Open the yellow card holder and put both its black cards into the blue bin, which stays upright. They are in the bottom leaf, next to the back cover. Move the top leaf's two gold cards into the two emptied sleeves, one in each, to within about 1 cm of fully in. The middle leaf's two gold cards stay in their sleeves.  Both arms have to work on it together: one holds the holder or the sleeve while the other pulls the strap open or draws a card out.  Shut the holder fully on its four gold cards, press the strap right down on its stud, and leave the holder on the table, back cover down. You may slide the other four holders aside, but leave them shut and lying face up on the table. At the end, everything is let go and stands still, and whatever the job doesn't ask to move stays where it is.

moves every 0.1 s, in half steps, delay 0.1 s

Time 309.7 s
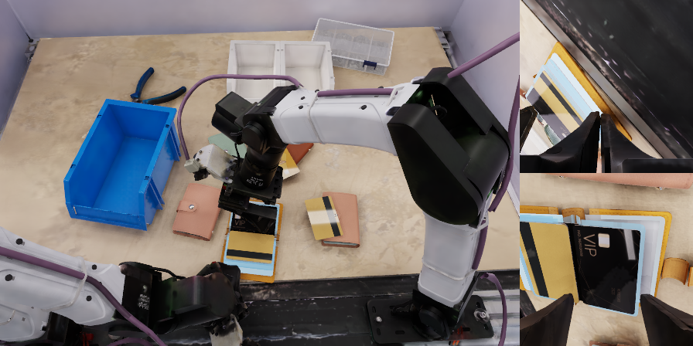C558 R502668328475595483514521597060 L491672302556576534436566460000

R502496487462496503500 L493504501
R502496487461496505500 L493504501
R502494487461494507500 L493504501
R503494486461494507500 L493504501
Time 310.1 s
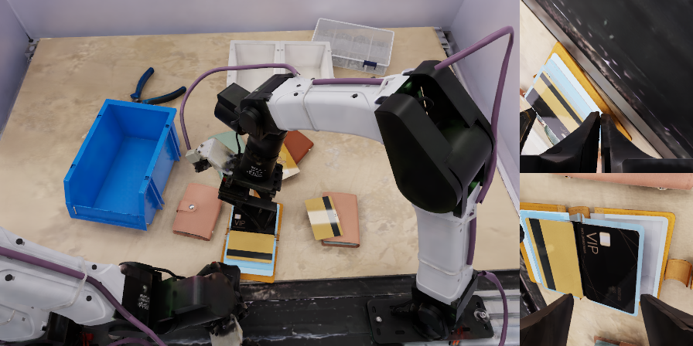C558 R502667328474593472514532594060 L491672302556576534436566460000

R503492486461496507500 L493504501
R503492486461496507500 L493504501
R503492486461496507500 L493504501
R503492486461496507500 L493504501
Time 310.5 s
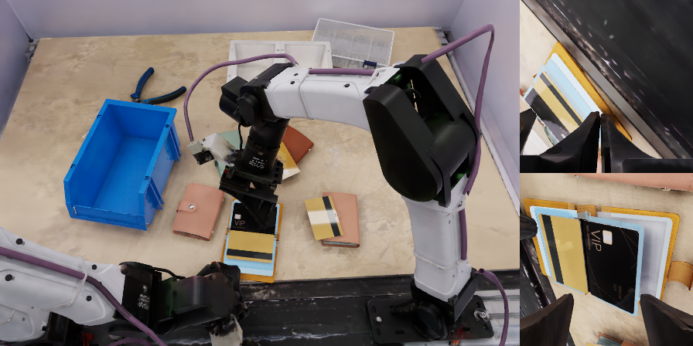C558 R502666328472588461513543589060 L491672302556576534436566460000

R503492486460498509500 L493504501
R503492486458498508500 L493504501
R503490486458498508500 L493504501
R504490484458498508500 L493504501
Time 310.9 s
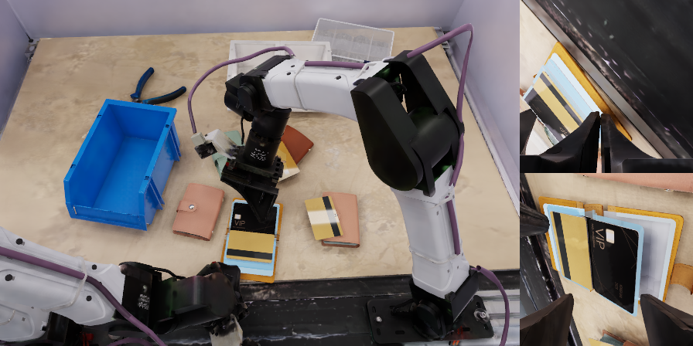C558 R502665329471582451512554583060 L491672302556576534436566460000

R504490484458498508500 L493504501
R504488484458500508500 L493504501
R504488484458500508500 L493504501
R503488481465500507500 L493504501
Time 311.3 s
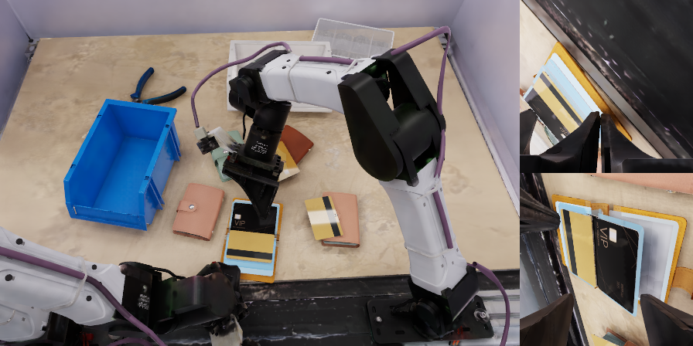C558 R502664329469575442511564576060 L491672302556576534436566460000

R503490481470500505500 L493504501
R504490479476500503500 L493504501
R503492481478500504500 L493504501
R503494481479500502500 L493504501
